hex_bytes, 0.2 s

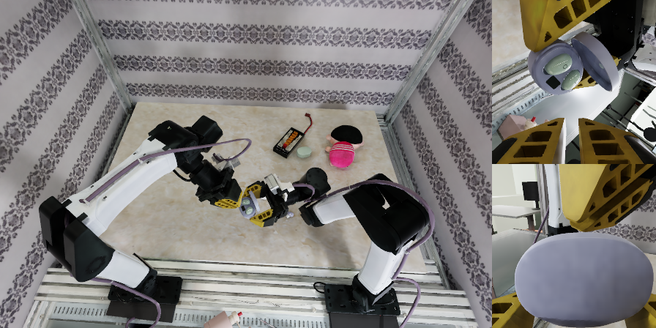R 12 641 303, -93 -3 -36, -36 -1 93, 58. L -23 588 291, 64 70 -32, 72 -69 -5, 7. Camera 837, 0 82 57, 100 -1 0

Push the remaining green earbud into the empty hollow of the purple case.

80080080080080080073C809803802800800800F07
